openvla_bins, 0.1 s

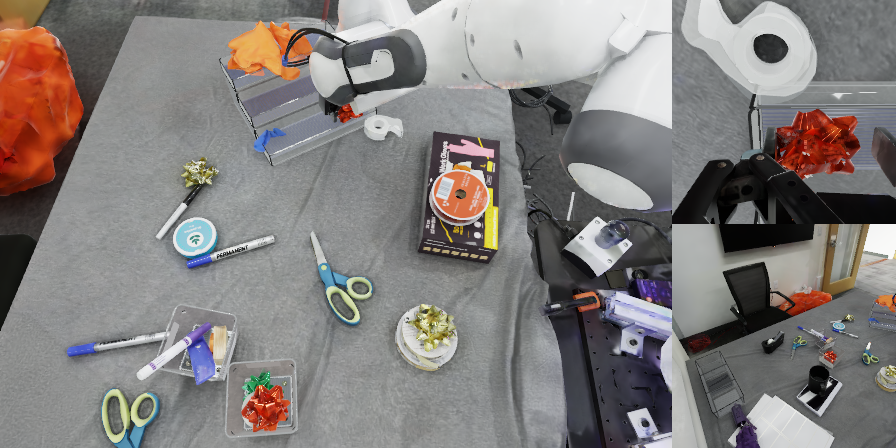R 27 -242 933, -7 35 93, -88 42 -23, 71. Camera 742, 0 -46 -89

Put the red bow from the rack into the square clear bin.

128 128 128 128 128 128 194
